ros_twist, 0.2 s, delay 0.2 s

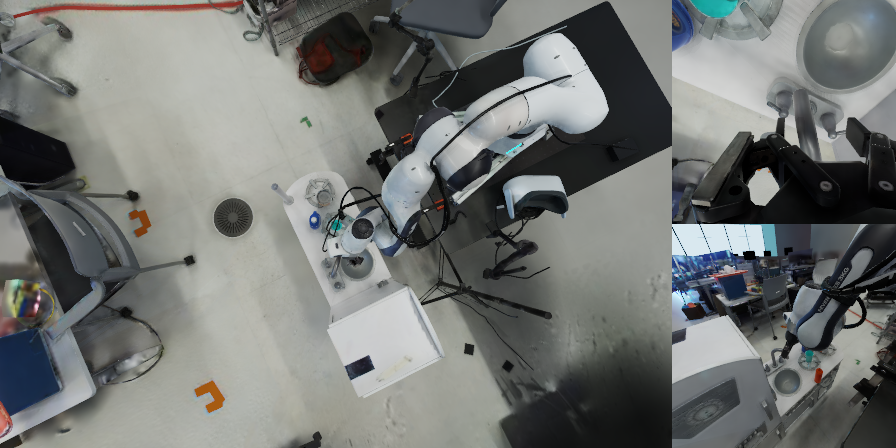R 673 185 151, 27 19 -94, -55 84 1, 63. Camera 683 155 1511, -3 -8 -100, -92 40 0

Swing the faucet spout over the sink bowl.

twist: {linear: {x: -0.039, y: 0.066, z: 0.003}, angular: {x: 0.00, y: 0.00, z: -0.36}}
gripper: {position: 0.064}
